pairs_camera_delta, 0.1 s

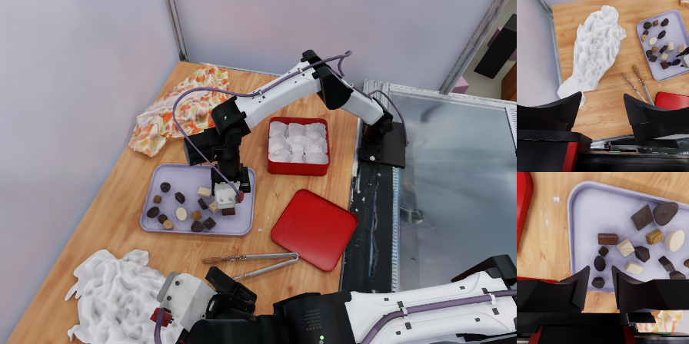R -75 52 898, 2 81 59, -99 9 -8, 45. L -88 254 534, -70 11 71, 39 -77 51, 86. Camera 817, -1 -55 -83

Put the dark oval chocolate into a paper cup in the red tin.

R: position x=+2 y=+6 z=+15 rotation rx=+0.4 ry=+1.7 rz=+0.1 grip=-1
